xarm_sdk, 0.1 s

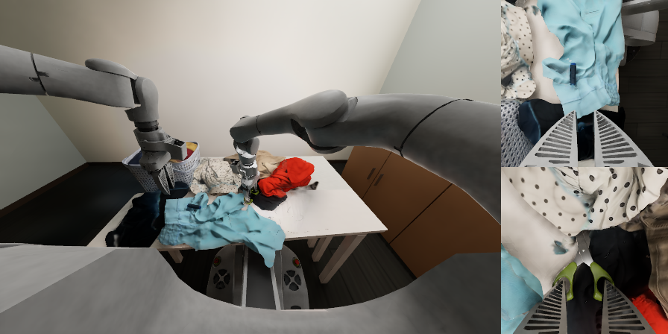R 316 33 30, 17 -6 -98, 83 -53 18, 59. L 164 352 211, 0 9 -100, -100 0 0, 25. Base. Camera -237 26 583, 83 2 -56, 2 -100 -1
right.set_servo_cartesian([315.8, 32.6, 29.9, 169.8, -2.5, 57.8])
right.set_gripper_position(417)
left.set_servo_cartesian([164.4, 352.3, 210.8, 179.9, 4.9, -89.9])
left.set_gripper_position(178)
base.move(0.0, 0.0, 0.0)

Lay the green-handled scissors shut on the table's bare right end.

right.set_servo_cartesian([314.9, 32.9, 28.1, 169.8, -2.5, 57.8])
right.set_gripper_position(422)
left.set_servo_cartesian([164.2, 352.6, 210.8, 179.9, 4.9, -89.9])
left.set_gripper_position(182)
base.move(-0.2, -0.3, 0.0)
